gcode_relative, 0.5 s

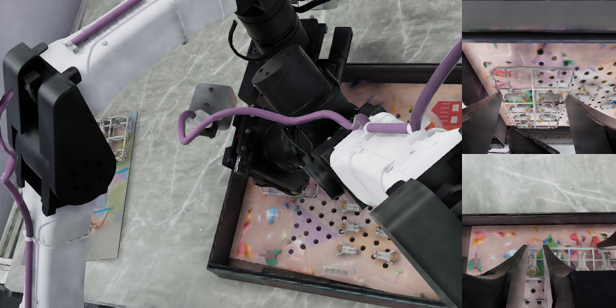R 269 108 66, 4 85 -52, 100 -3 2, 19. L 359 70 51, -2 0 -100, -6 -100 0, 76. Camera 2 -200 718, 36 44 -82, 21 -90 -39

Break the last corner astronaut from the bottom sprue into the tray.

T1 G91 G1 X-0.5 Y-0.1 Z-0.1 A-0.3 B0.0 C0.0 S18.2
T2 G91 G1 X0.0 Y0.0 Z0.0 A0.0 B0.0 C0.0 S36.2
